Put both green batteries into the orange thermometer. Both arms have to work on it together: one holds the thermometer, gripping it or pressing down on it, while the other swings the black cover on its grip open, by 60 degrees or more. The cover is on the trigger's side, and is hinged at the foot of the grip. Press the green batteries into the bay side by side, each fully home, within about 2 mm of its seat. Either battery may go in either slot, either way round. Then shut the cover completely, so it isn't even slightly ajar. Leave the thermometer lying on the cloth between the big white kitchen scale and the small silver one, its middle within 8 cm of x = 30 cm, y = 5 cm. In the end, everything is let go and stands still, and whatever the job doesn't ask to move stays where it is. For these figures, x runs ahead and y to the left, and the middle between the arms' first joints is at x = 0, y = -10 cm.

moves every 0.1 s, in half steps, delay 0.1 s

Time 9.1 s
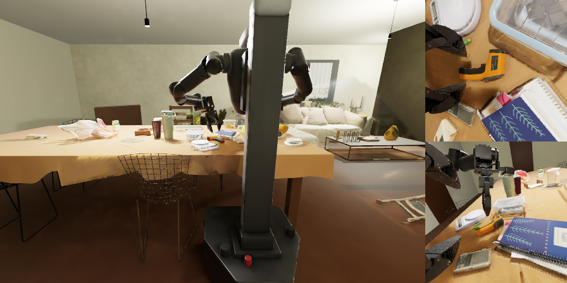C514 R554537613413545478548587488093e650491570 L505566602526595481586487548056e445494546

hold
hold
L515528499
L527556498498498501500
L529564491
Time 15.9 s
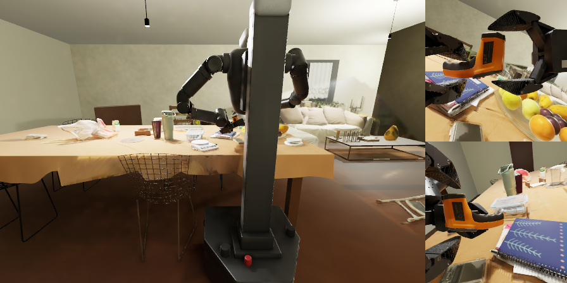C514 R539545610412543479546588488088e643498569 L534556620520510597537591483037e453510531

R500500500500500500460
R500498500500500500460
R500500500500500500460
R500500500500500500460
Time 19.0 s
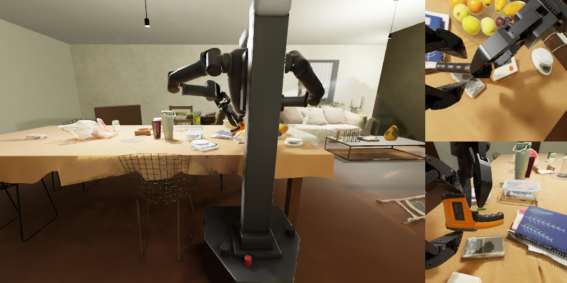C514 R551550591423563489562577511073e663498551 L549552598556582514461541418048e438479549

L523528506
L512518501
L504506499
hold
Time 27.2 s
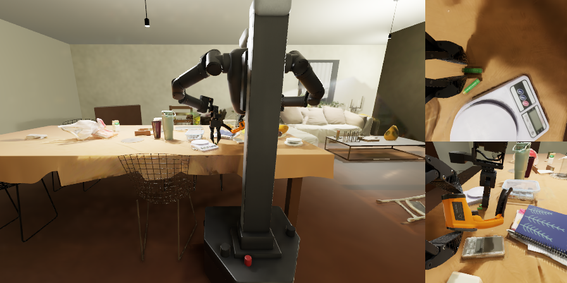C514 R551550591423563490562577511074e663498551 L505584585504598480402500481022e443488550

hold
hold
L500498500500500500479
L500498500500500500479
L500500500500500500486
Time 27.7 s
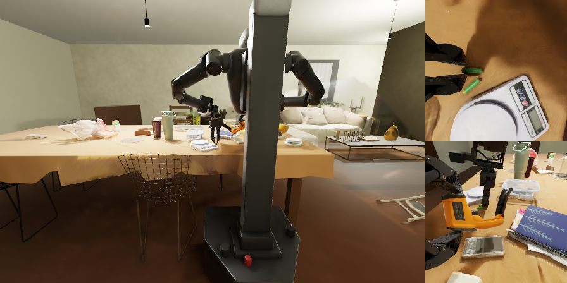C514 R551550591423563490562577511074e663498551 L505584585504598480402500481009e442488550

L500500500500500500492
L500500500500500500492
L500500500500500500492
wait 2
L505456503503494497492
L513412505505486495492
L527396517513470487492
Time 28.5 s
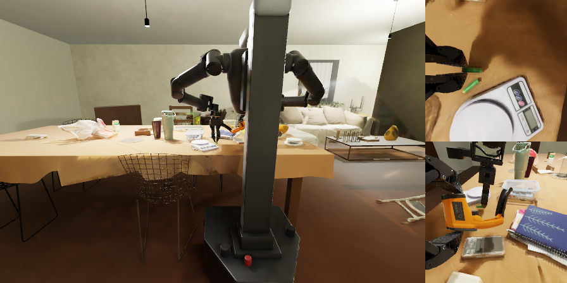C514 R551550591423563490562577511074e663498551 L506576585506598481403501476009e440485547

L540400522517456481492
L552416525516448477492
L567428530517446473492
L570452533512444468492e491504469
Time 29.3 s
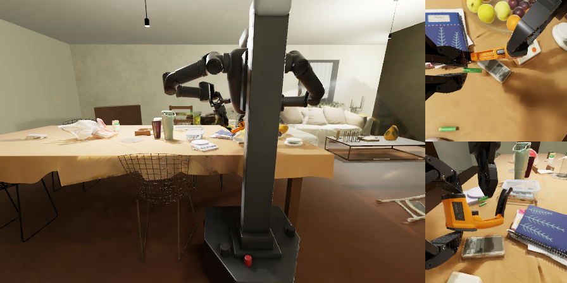C514 R551550591423563490562577511074e663498551 L531555602545587518454540421010e434483537

L541536526498488489492
L522524518499494496492
L508510502
hold
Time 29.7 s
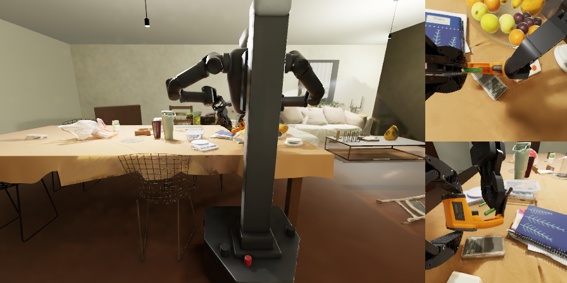C514 R551550591423563490562577511074e663498551 L536559606548585520461542418010e438489539

hold
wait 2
L508510502
L514518503498502500492
L514520501
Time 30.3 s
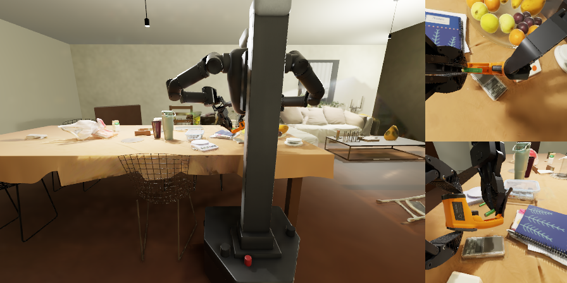C514 R551550591423563490562577511074e663498551 L537561605549585520461541418010e439491539

L512514503
L511506498
L509500496
L510496492500500498492
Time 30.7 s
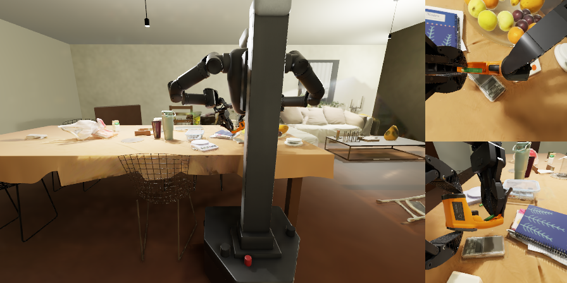C514 R551551591423563490562577511074e663498551 L539563606549585519461541418010e441492540

L515494489499502496492
L512498493497506487492
L511502497494510480492
L506506499493510476492
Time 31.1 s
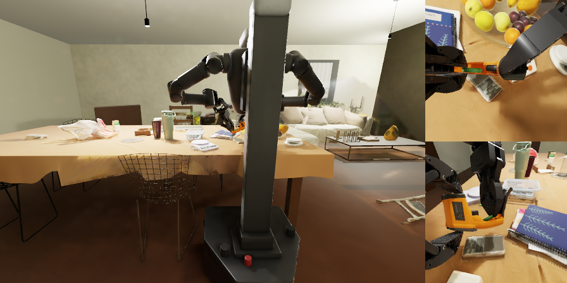C514 R551551591424564489563577511074e664498551 L541563605555582516461543418010e440492539

L506506499494510474492
L502504500495506485492
L497504503497502495492
hold
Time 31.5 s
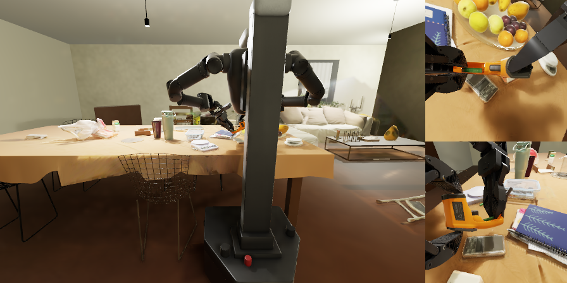C514 R551551591424564490563577511074e664498551 L541564605565575512463545419010e439491538

hold
hold
hold
L500498498500500500514
L500498498500500500506
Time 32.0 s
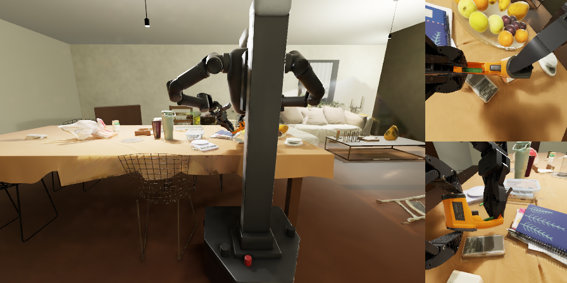C514 R551551591424564490563577511074e663498551 L541564605565575511462544419011e439492539

hold
hold
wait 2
L492492500
L486482499
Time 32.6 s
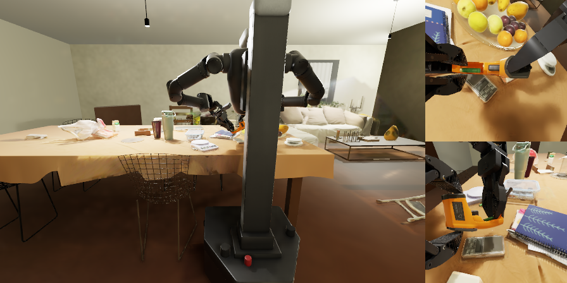C514 R551550591423563490562577511074e663498551 L541563605565575511462544419016e439491538

L488486499
L496494499
hold
hold
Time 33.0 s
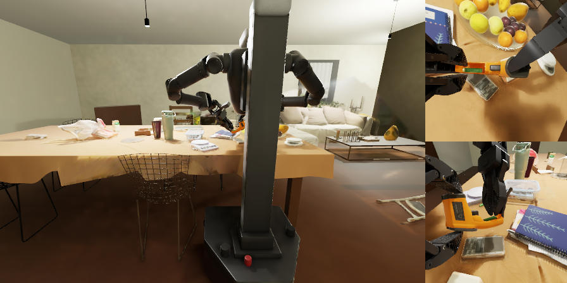C514 R551550591423563490562577511074e663498551 L539562605565575511462544419015e438490538

hold
L508492494496502499485
L515486487490506498485
L516490494494504499491
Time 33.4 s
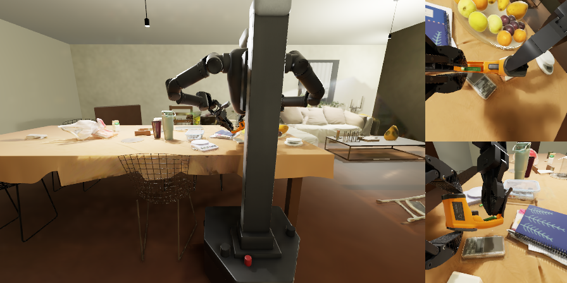C514 R551551591423563490562577511074e663498551 L540561602565575507461541418000e438490538

L509500504
L505508503
L507512504
L505510503
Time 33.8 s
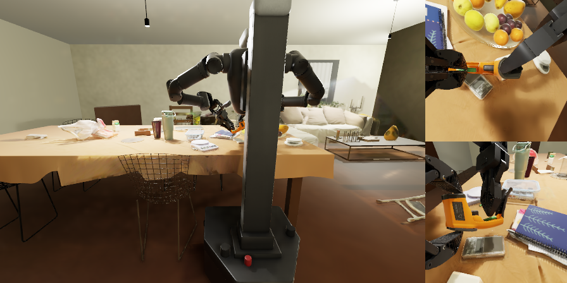C514 R551551591424564490563577511074e663498551 L542561603566575506461541418000e439491539

L505508503
L501504502
hold
hold
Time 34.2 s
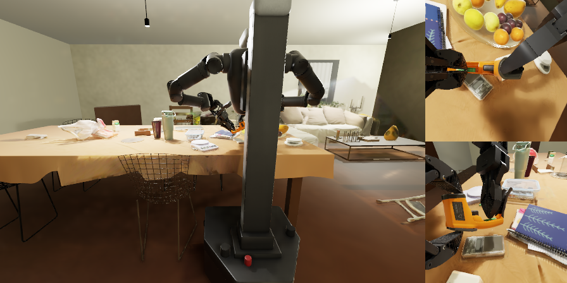C514 R551551591424564490563577511074e663498551 L543562603566575506461541418000e440492539

hold
L502502500
L502504500
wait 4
L461484474497502512521
L421466450492504525521
R501504502 L400468439489506536518
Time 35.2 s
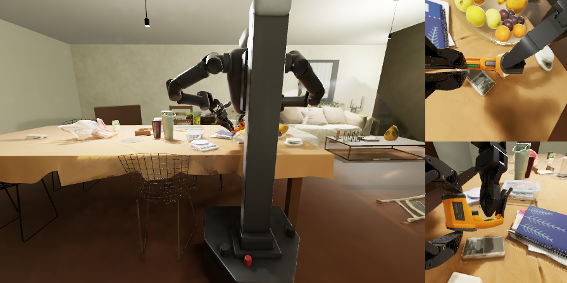C514 R551550591423563489562578511074e663498551 L535560598559581503456534417014e437487538

R501504502 L399478441489508545507
R501502502 L400498439488508549500
R504502501 L404516438488510549500
R502502500 L414544440486510550500e509522498
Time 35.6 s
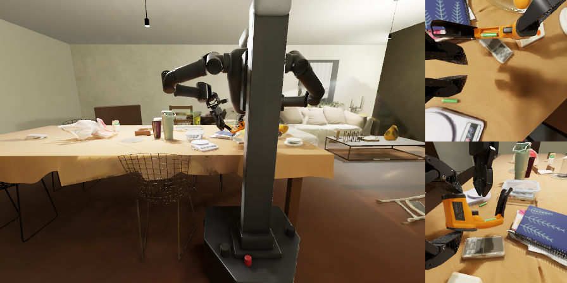C514 R551550591423563489562577511074e663498551 L513560586527596493444510418020e433480536

L425564445486508550500e523546508
L455590454485506536500
L467608465488504526500
L482568479493502513500
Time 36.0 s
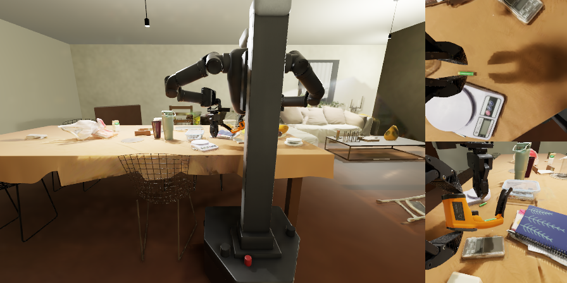C514 R551550591423563490562577511074e663498551 L500577580498599486441487420020e436486537

L498524483495502503500
hold
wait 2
L500510498
L500520498
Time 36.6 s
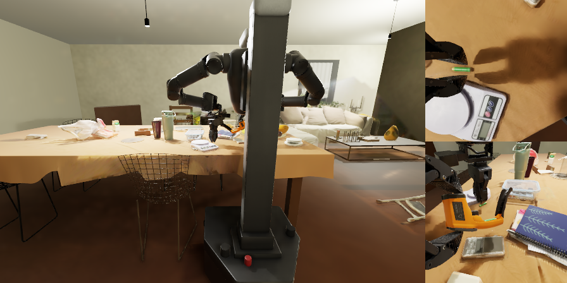C514 R551550591423563490562577511074e663498551 L500580578496599484441485421020e438490538

L501522496
L499518496
L499510496
L499504498
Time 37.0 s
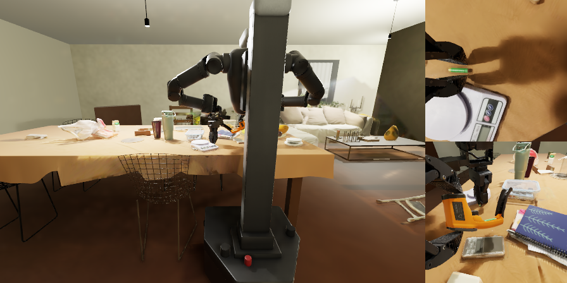C514 R551550591423563490562577511074e663498551 L499584577496599484441485421020e438491537

hold
hold
L502500499500502500480
L502500499500502500480
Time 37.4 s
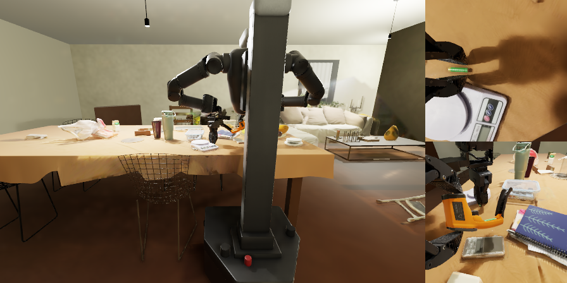C514 R551550591423563490562577511074e663498551 L499584577496599484440485421015e439491537

L500500498500500500487
L500500498500500500492
L500500498500500500492
L500500500500500500492
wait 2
L511452505500500492492
L520404509500498484492
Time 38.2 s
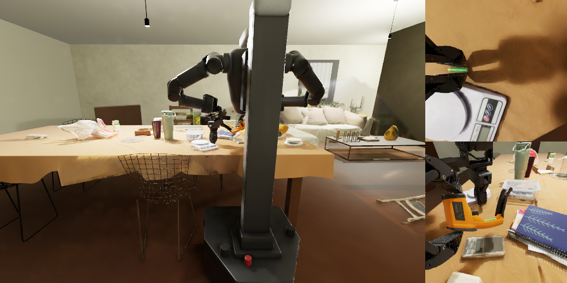C514 R551550591423563490562577511074e663498551 L501582576498598482440485421010e437488537

L540384530506496466492
L555392538507496452492
L566408549507494446492
L577424556507494444492
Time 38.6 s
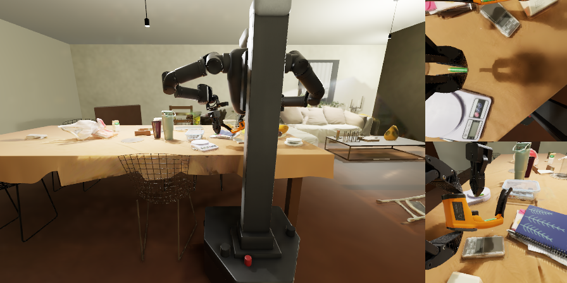C514 R551550591423563490562577511074e663498551 L513560581530594484441506420010e432480535

L586446560505494444492
L590460561505492444492e518544500
L596478564505492444492e535574506
L597492567503492445492
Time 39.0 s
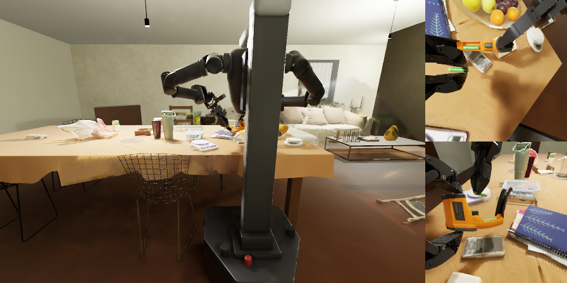C514 R551550591423563490562577511074e663498551 L533551592566574490451532419010e435485535

L581510557501494463492
L566522543501496480492
L538512520502498490492
L513504507
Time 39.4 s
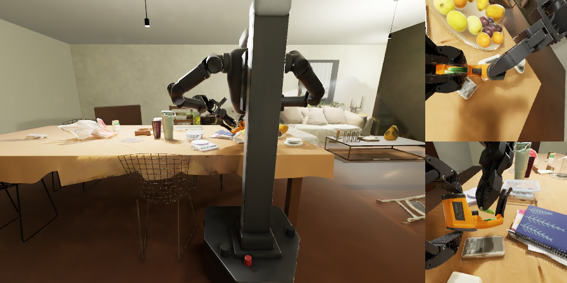C514 R551550591423563490562577511074e663498551 L546553601579560492461541418010e443496538

hold
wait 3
L501506504
L504512507
L506514508
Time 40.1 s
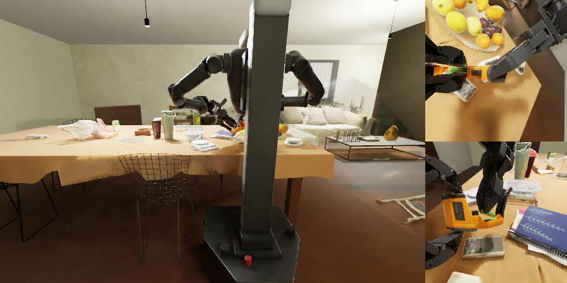C514 R551550591423563490562577511074e663498551 L546555601579560493461541418010e444498539

L507514506
L501510506
L499506506
L494506509497502505492
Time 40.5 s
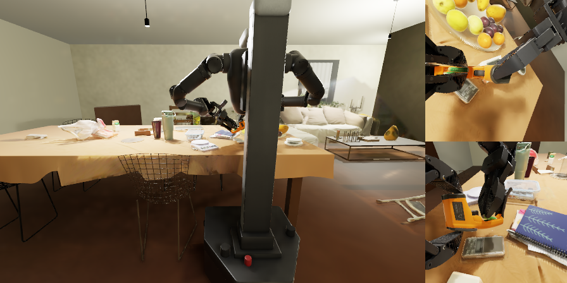C514 R551550591423563490562577511074e663498551 L547557603579560493461541418010e446499541

L491508510495506511492
L496508509494506523492
L502508507494506535492
L507506504499502537492
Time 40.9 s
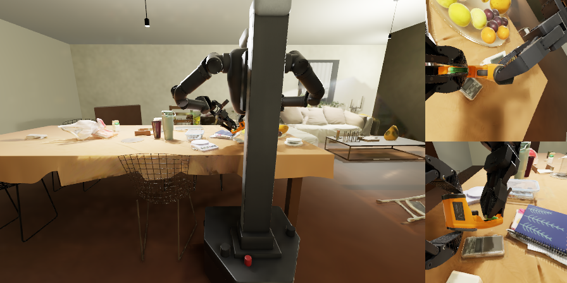C514 R551551592423564490563577511073e663498551 L546559603569571486452530418010e448499544

L507506506504496534492
L506500501504498519492
L507496498
hold
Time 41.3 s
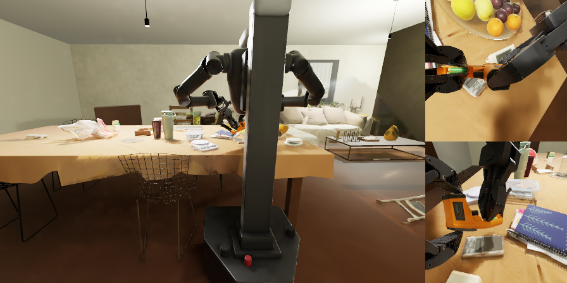C514 R551551592423564490563577511073e663498551 L548559603557581488449524418010e450499548

hold
hold
hold
L500498502500500500514
L500498502500498500506
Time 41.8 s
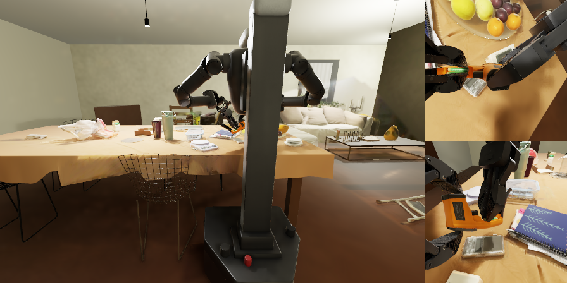C514 R551551591423564490563577511073e663498551 L548559603557581488449524418013e450499548

hold
hold
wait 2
L494490499
L487482495
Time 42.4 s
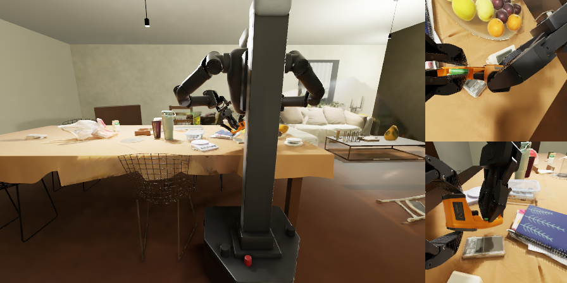C514 R551550591423563489562577511073e663498551 L548559603557581489449524417016e450498548

L490486498
L496496499
hold
hold
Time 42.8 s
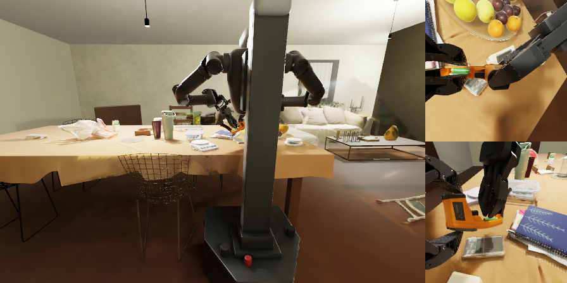C514 R551550591423563490562577511073e663498551 L546557603557581489449525417016e447497546

L492500498515488489485
L486500499530474476485
L484510488518482486491
L495514486
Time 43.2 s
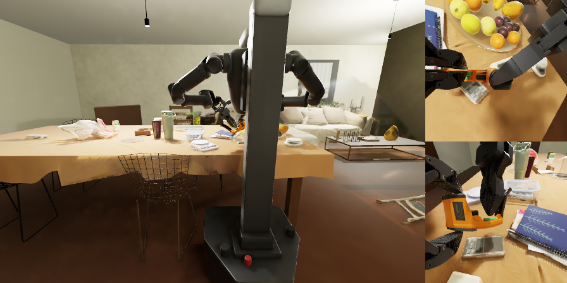C514 R551550591423563490562577511073e663498551 L544557603566575506462540416000e443496540

L508510502
L509512504
L508512502
L506508499
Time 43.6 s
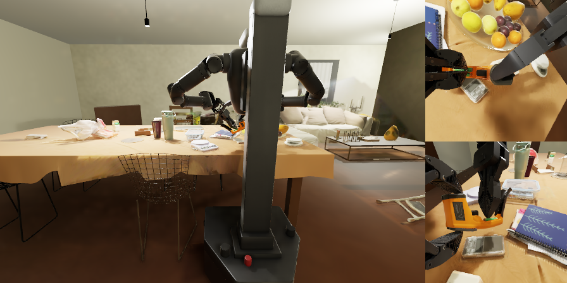C514 R551551591424564490563577511073e663498551 L546559603566575507463540416000e442496538

L504506499
L502504500
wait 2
L502502500
L502504500
L502504499
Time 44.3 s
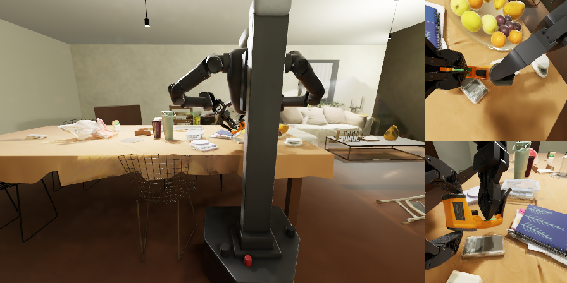C514 R551551591424564490563577511073e663498551 L546560603566575507463540416000e442495537

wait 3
L462462495500502498500
L424422492499502496500
R503504503 L388414512499502496500
R503504503 L380428520499504496500
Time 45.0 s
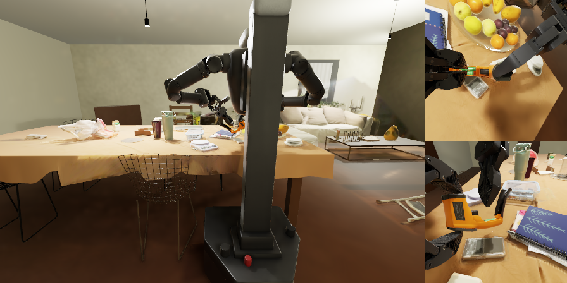C514 R551550591423563489562578511073e663498551 L535548602569572503462540417000e436487535

R503504503 L369462540499502496500
L368486551497502495500
L394530563496500493500e527548517
L425558572496500491500e554588540
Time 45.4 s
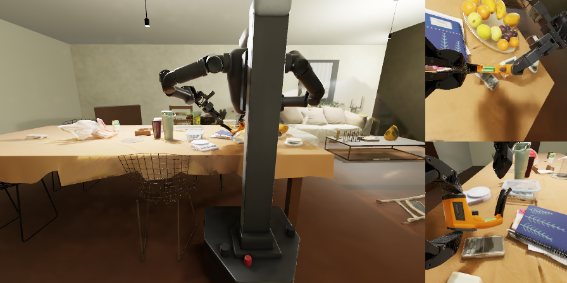C514 R551550591423563490562577511073e663498551 L511545610572569499460540418000e434483535

L488578551495500488500
L528576536496500491500
L562544498
L571514478
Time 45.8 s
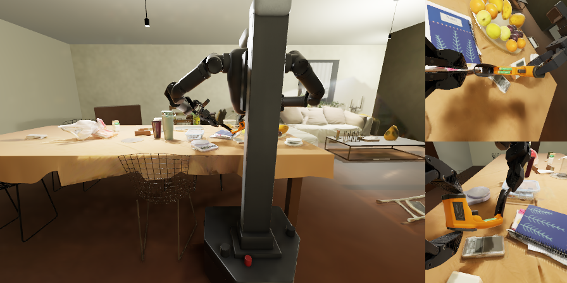C514 R551551591423563490562577511073e663498551 L514559616576565496462539416000e442495540

L568478459503498503500
L558462448504498507500
L556456446505498512500
L561458451505496512500e481484469
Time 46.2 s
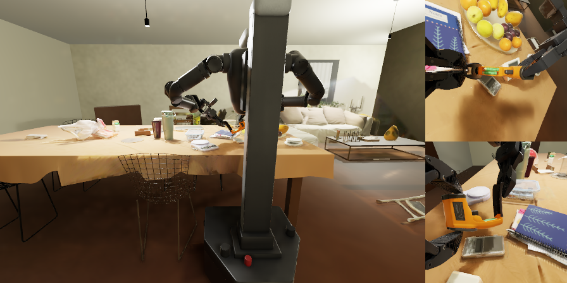C514 R551551591423563490562577511073e663498551 L526554608573569501463539416000e440494535

L571474453507498512500e497506479
L577490461507496512500
L569504471506496510500
L561514478504498507500
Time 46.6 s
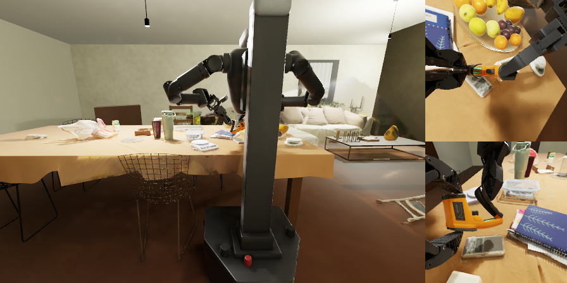C514 R551551591423563490563577511073e663498551 L540552601565575507462540416000e440495532

L539520491502498507500
L530518495503500505500
L515510499
L507502498
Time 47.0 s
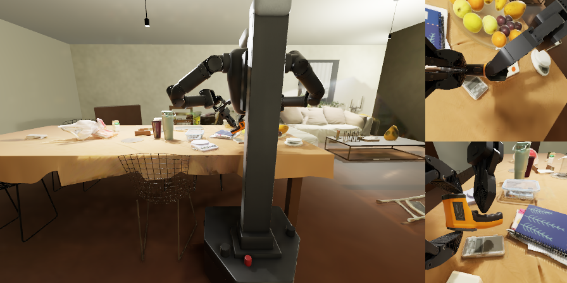C514 R551551591424564490563577511073e663498551 L545556600562578509462540417000e443499533

hold
hold
hold
L502500500
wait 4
R498498500 L464468495489498502500
R496498499 L426438490476498505500
R483506496517494498490 L394428503477496509500
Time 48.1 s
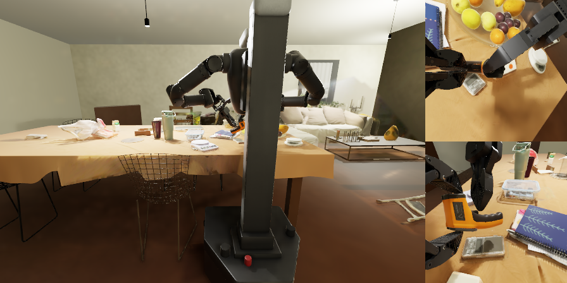C514 R551550591423563489562578511073e663498551 L539551597562579501461531413000e440495533

R466514494533488498490 L389436506482496508500
R442518484549480500490 L384452505482496508500
R430524483564474497490 L378464503481496510500e468444480
R429530477567472494490 L374476503481496510500e475452477
